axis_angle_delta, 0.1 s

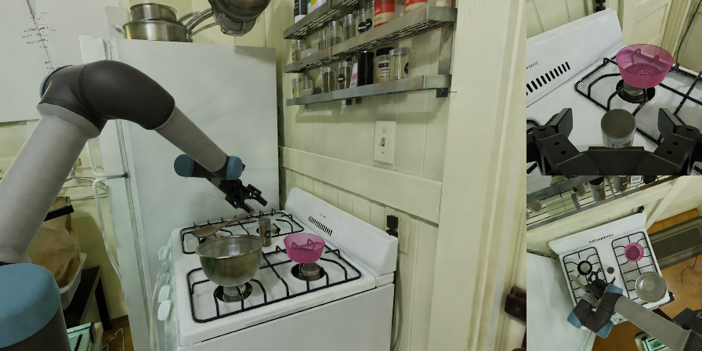R 611 243 134, 30 -81 -50, -94 -35 0, 82. Camera 86 -476 437, 60 77 -21, 79 -62 -4

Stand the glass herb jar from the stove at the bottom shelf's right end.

position: 0.0 -0.8 -4.1; rotation: -0.03 0.07 -1.00 0.1; gripper: 7.0
